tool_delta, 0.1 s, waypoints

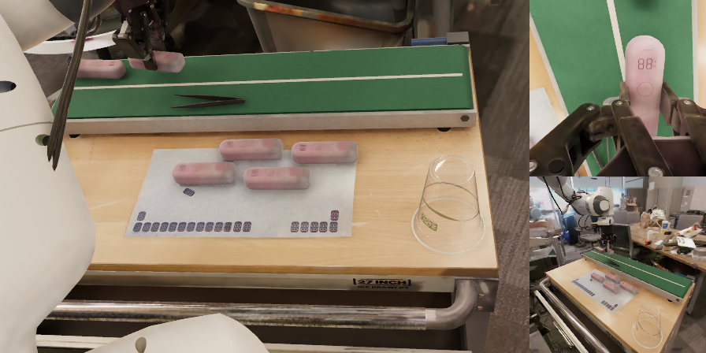R -281 606 872, 0 100 -1, 34 1 94, 30. Camera 697, -12 72 68, 99 16 0

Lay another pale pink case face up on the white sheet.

R465447505500500490470
